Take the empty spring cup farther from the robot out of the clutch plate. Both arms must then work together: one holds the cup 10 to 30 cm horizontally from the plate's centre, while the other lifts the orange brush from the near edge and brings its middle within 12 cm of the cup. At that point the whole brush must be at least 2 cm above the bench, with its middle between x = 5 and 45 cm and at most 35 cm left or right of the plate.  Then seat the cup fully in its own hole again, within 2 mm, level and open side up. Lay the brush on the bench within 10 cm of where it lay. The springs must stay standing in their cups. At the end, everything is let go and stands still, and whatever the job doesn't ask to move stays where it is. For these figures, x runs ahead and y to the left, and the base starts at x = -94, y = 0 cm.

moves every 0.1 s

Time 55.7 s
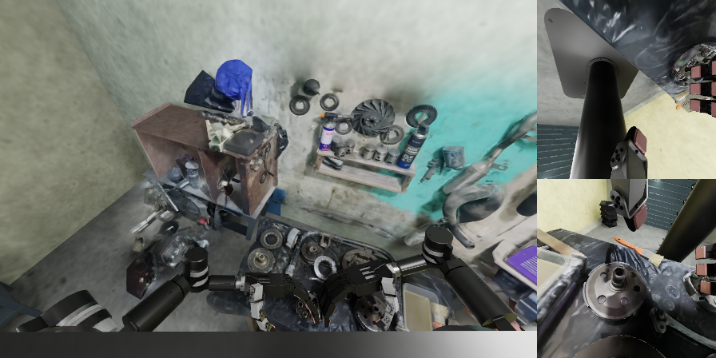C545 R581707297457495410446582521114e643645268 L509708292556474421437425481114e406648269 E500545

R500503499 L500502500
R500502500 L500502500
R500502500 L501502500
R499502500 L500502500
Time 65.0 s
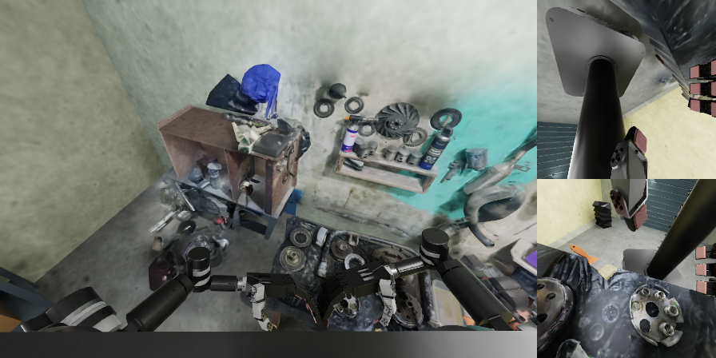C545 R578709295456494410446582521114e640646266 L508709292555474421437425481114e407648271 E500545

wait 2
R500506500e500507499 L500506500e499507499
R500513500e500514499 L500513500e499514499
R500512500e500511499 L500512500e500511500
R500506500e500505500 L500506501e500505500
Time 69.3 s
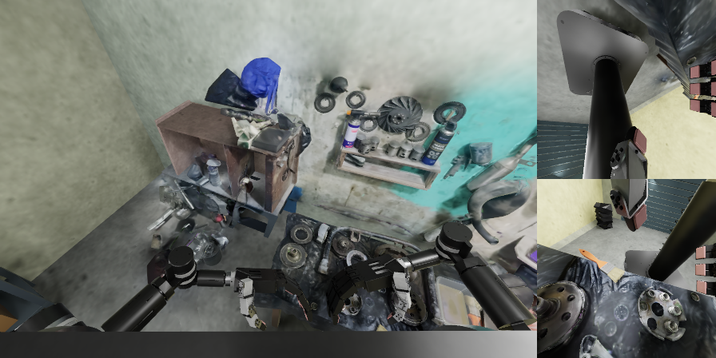C546 R588700294457494410446582520114e652647262 L504701289556473421437425481114e396656260 E500545

R506489500 L491491499
R505491500 L492493500
R505491500 L493492500
R505489500 L492491500
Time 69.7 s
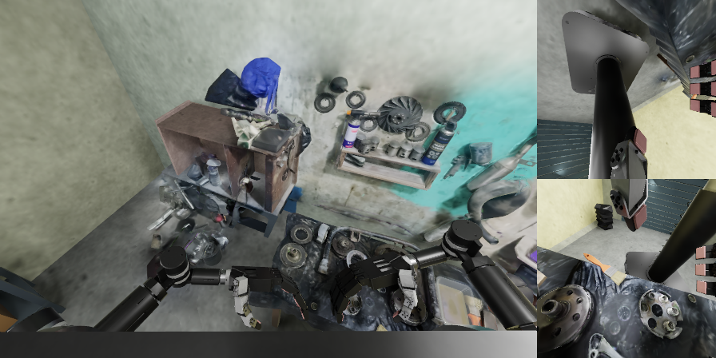C546 R590695294457494410446582520114e655646261 L500697289556473421437425481114e392656258 E500545

R506489501 L491491500
R506489501 L491490500
R505489500 L492491500
R505491500 L493492500
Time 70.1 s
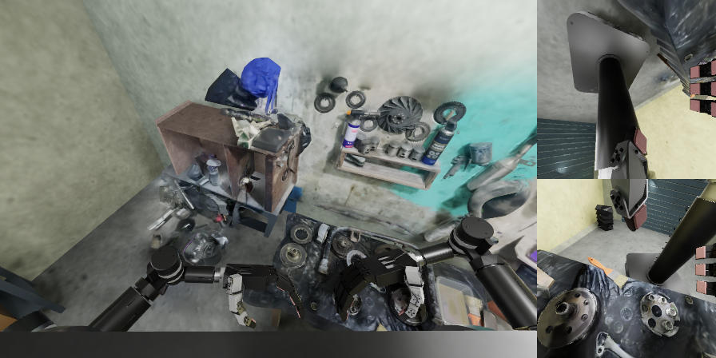C546 R593690294457494410446582520114e657645260 L497692289556473421437425481114e388657257 E500545

R503496500 L496496500
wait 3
B500497500
B501492500
B502488499
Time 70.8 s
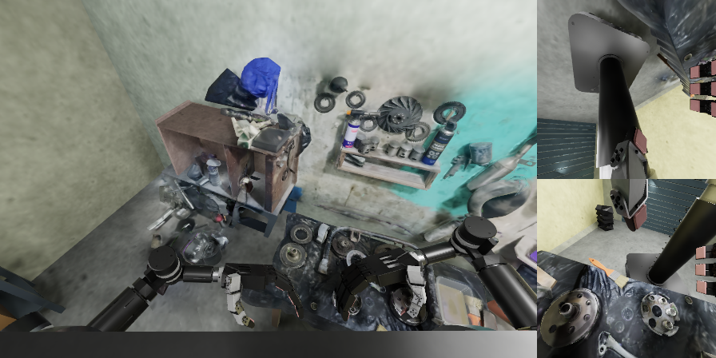C546 R593689294457495410446582521114e658645260 L496692289556473421437425481114e387657257 E500545

B503483500
B504481500
B505479500
B505478500
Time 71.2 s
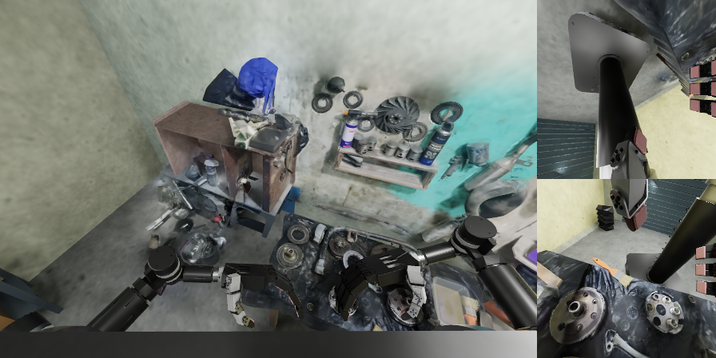C545 R591686297458495409446582520114e656642264 L494689291557473422437425480114e385654258 E500545

B505478500
B505478500
B505478500
B505478500
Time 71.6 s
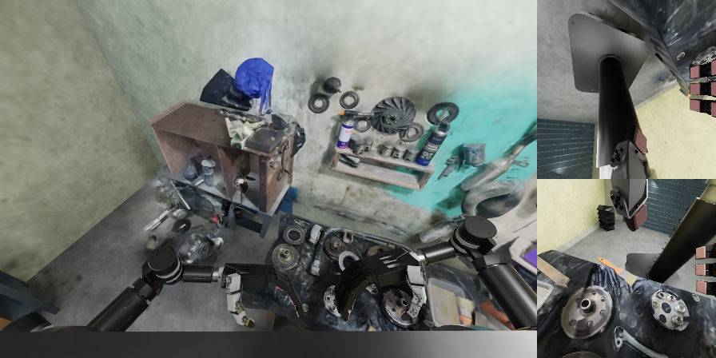C545 R590685292456495411447582522114e654640257 L493687289554473420437425482114e383652259 E500545

B505478500
B505478500
B505478500
B505478500
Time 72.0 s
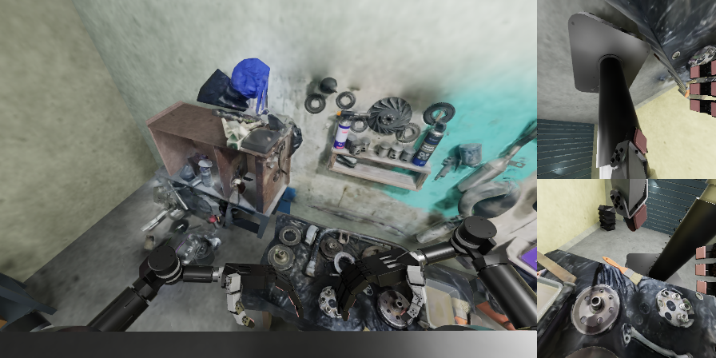C545 R591687298458495409446582520114e656643264 L494690292557473422437425480114e385655259 E500545

B505479500
B505479500
B505479500
B505478500
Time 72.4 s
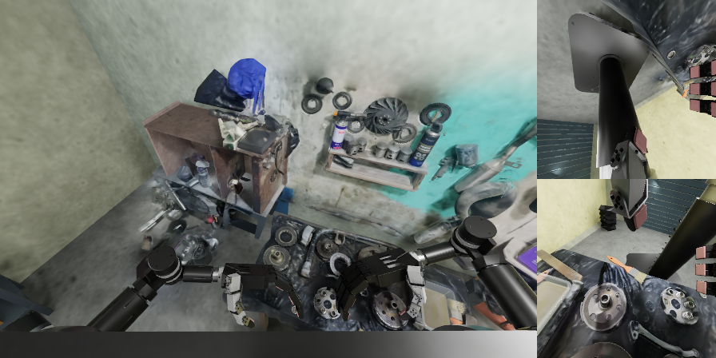C545 R590688295456495411447582522114e654643260 L493690291554473420437425482114e383655261 E500545

B505478500
B505478500
B505478500
B505478500
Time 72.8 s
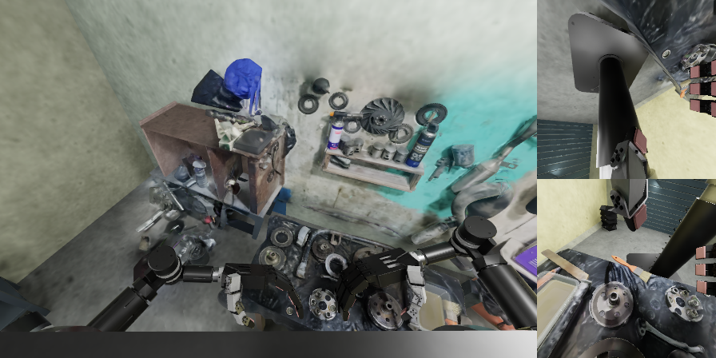C546 R591688295457495410446582521114e656643261 L494690290556473421437425481114e385655259 E500545

B505478500
B505478500
B505478500
B505478500
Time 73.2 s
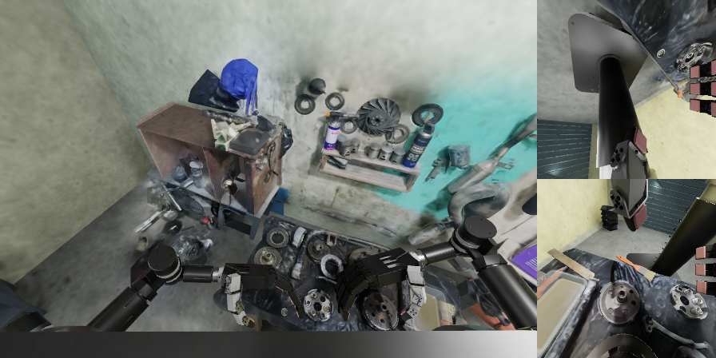C545 R592687296458495410446582520114e657643263 L495690291556473422437425480114e385655259 E500545

B504483500
B503488500
B503493500
hold
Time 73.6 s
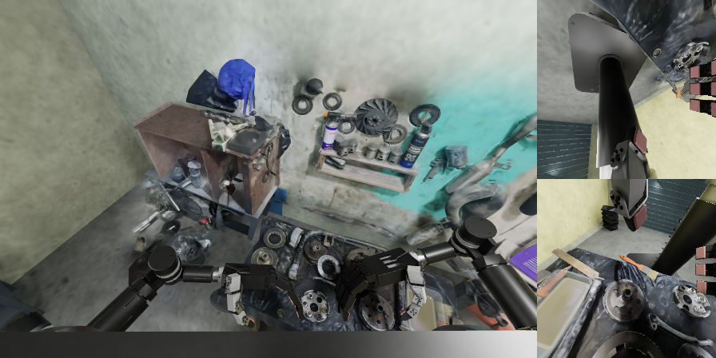C545 R590688294457495410446582521114e655644260 L493690290555473421437425481114e384656259 E500545

hold
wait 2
L500501501499499500500e500501500
L499501504496498500500e501500501
L497501509493497501500e503500503
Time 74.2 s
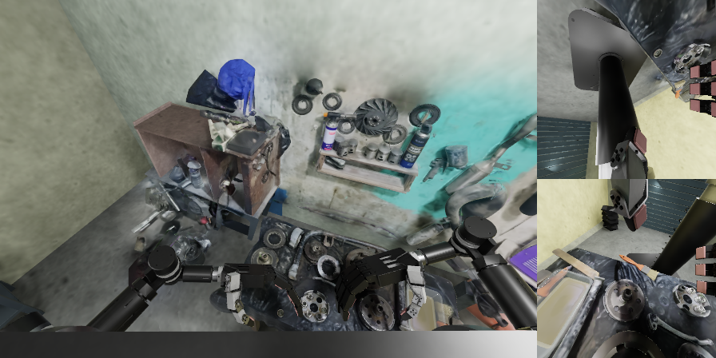C545 R590688294457495410446582521114e655644260 L493691291557470424438424483114e384656259 E500545

L496500514489496501500e504499504
L495500518485494500500e504499506
L494499522482492500500e504498506
L492498524480491499500e506498507
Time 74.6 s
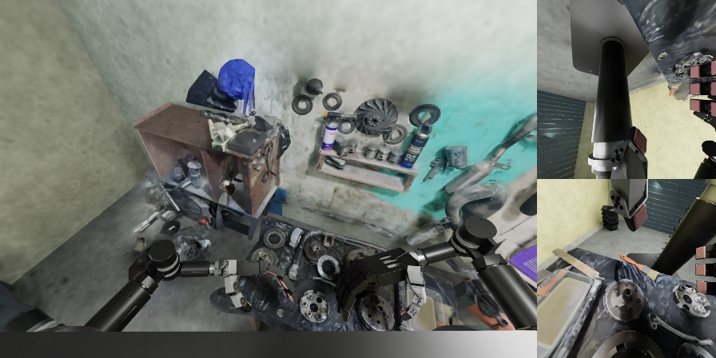C545 R590688294457495410446582521114e655644260 L490690300564453440439421497114e386655262 E500545

L491497528477490498500e507497508
L490495531473490497500e508496511
L490494533471489496500e509496512
L489494535469488495500e509496511
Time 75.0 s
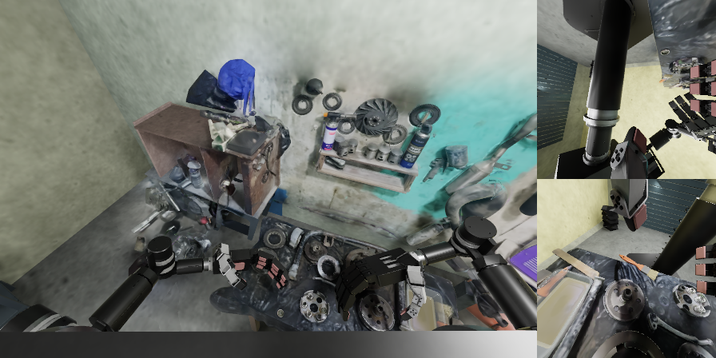C545 R590688294457495410446582521114e655644260 L485687314568430478433428520114e389653266 E500545

L487495537467488493500e509495513
L486495538465488491500e510494514
L485495538463488489500e510493513
L484498538462488487500e510493513
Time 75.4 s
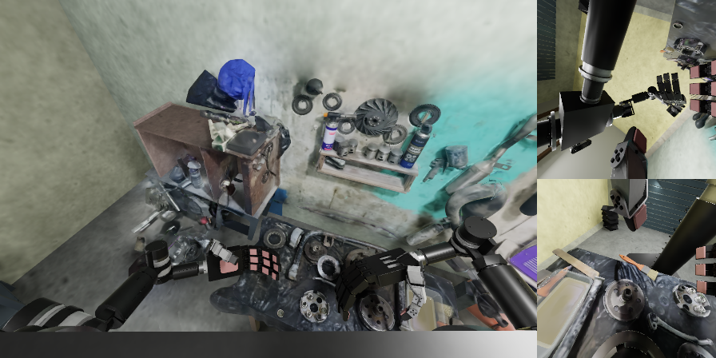C545 R590688294457495410446582521114e655644260 L479685329558423526420454539114e393650272 E500545

L483501536461488486500e510493513
L484505533461488484500e511493511
L485508529460489482500e510492513
L486512525459490481500e509492512
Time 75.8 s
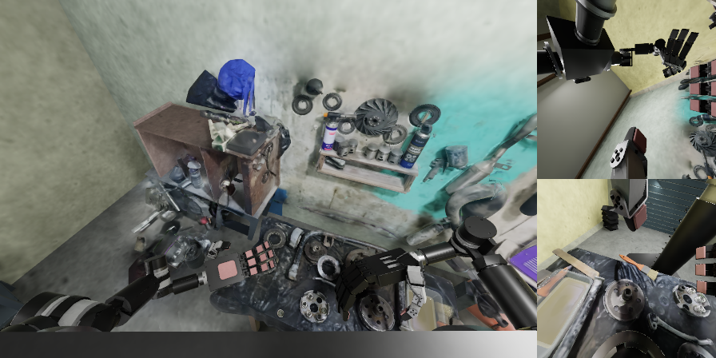C545 R590688294457495410446582521114e655644260 L471688345527452583407509535114e398646278 E500545

L489516518460490480500e510491513
L493518512460492478500e510491512
L498520505461493477500e511492511
L504522496462494478500e509490512
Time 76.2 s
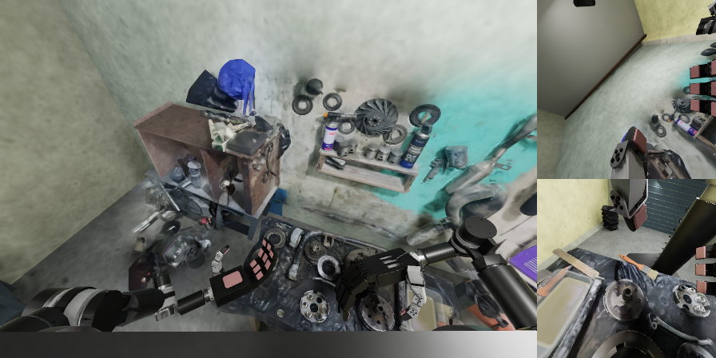C545 R590688294457495410446582521114e655644260 L468695349509499600414550508114e402642283 E500545

L508521490463495477500e508490512
L513519484464496477500e508490510
L519516477465496477500e507490511
L523511474467497478500e507490510
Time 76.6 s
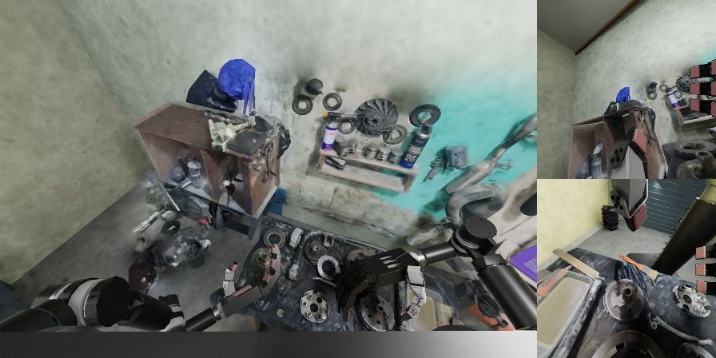C545 R590688294457495410446582521114e655644260 L475704340514557581441571461114e406637288 E500545

L525507470469499479500e506490510
L527502468471499479500e506491508
L528498467473499481500e506492507
L527495467476500483500e505493507
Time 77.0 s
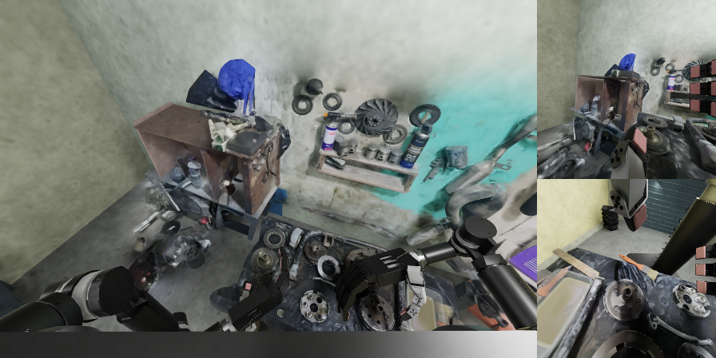C545 R590688294457495410446582521114e655644260 L487705326535579550463561430114e408633292 E500545

L525492470479501485500e504494505
L522490473482501487500e503494505
L518490476485500489500e503496503
L515492480488500491500e503497502
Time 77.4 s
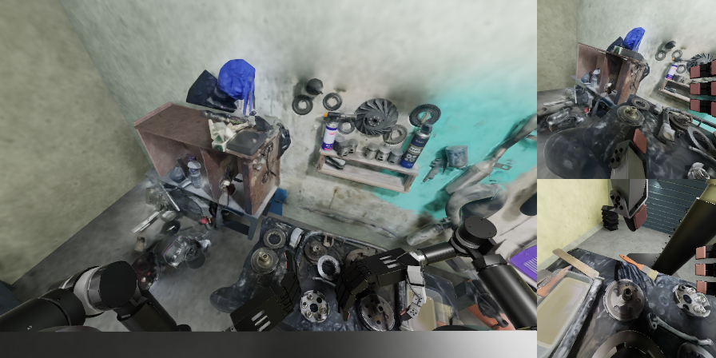C545 R590688294457495410446582521114e655644260 L496700314551581529473547416114e409631293 E500545

L511494486491501493500e502498502
L506496493495501497500e500498502
L502499498e500500501
hold
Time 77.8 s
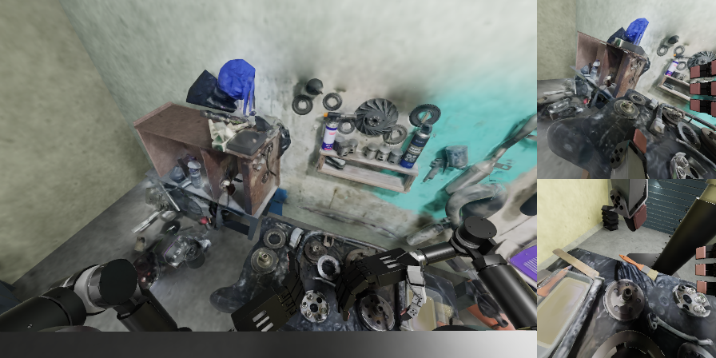C545 R590688294457495410446582521114e655644260 L499699312555580523475543413114e410630294 E500545

hold
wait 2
L503506497500501500460
L505510495500502500460
L506511495500503501478
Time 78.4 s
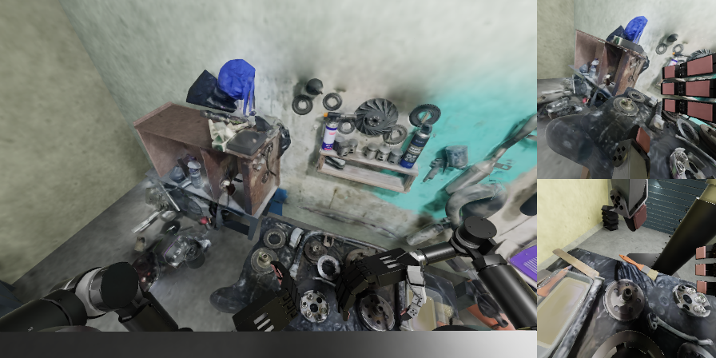C545 R590688294457495410446582521114e655644260 L500702310555580522473542414061e411631292 E500545

L507511495500503501474
L507511495
L507511495501502501500
L507511494501503501500
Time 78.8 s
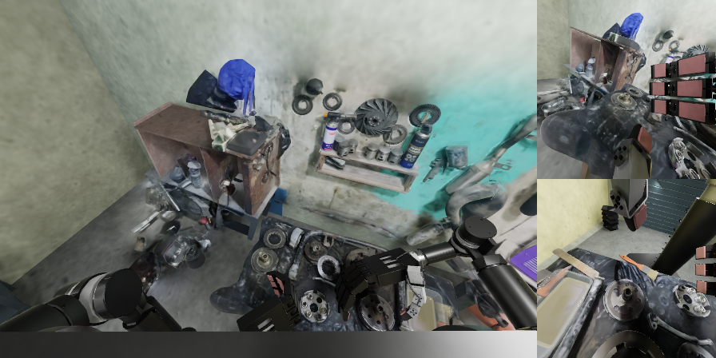C545 R590688294457495410446582521114e655644260 L503706308555581520469542415049e413633289 E500545

L505508496e497507493
L505508496500502500500e496507493
L505511495499502500500
L506511495500503501500
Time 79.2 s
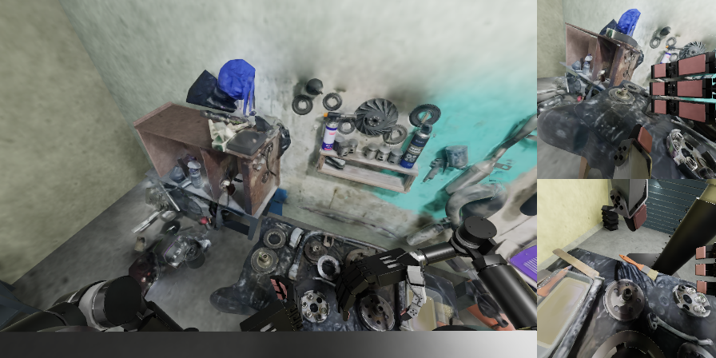C545 R590688294457495410446582521114e655644260 L505710306556581518466542416049e414636286 E500545

L507511495500503501500
L506510495500502501500
L506509495501502501500
L505508496
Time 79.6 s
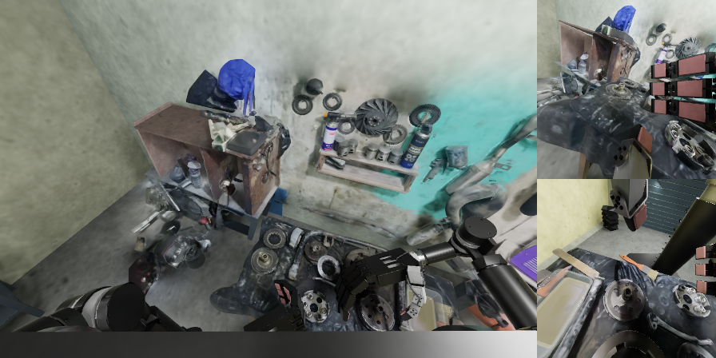C545 R590688294457495410446582521114e655644260 L508715305555582517463542417049e416637283 E500545

L505507496500502500500e497507492
L504507497e496506493
L501507499
L502507498
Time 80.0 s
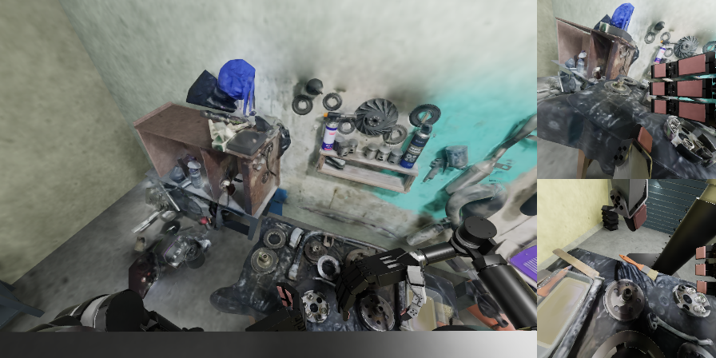C545 R590688294457495410446582521114e655644260 L509717304555582516462542418049e416639280 E500545

L502506499
L502505499
L501505499
L501505499
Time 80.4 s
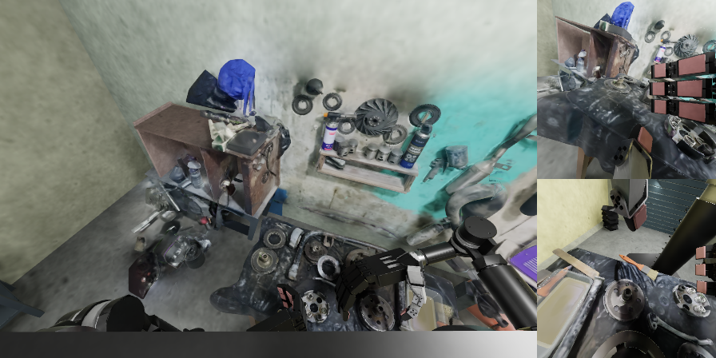C545 R590688294457495410446582521114e655644260 L510720303555582516462542418049e417640277 E500545

L501505499
L501504499e496505494
L501503499e495505495
L500504500
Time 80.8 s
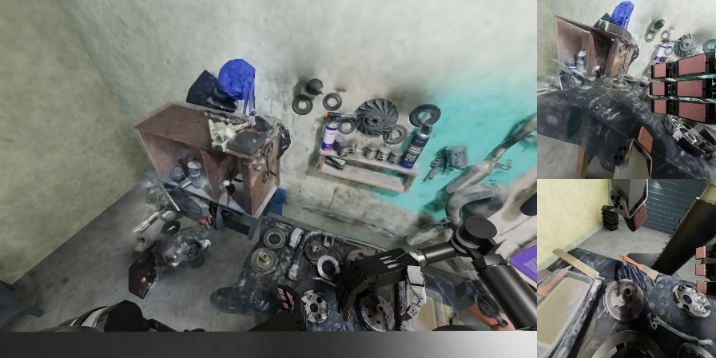C545 R590688294457495410446582521114e655644260 L510721303555582516462542418049e416642275 E500545

L501503500
L501503499
L501503499
L501502499
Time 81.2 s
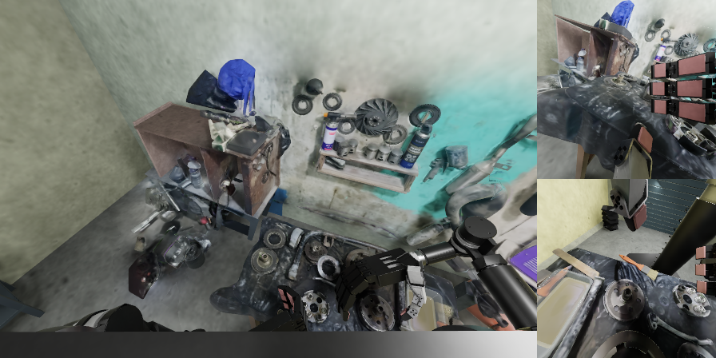C545 R590688294457495410446582521114e655644260 L511722303555582516462542418049e417642273 E500545

L500502500
L500503500
L501503499
L501503499
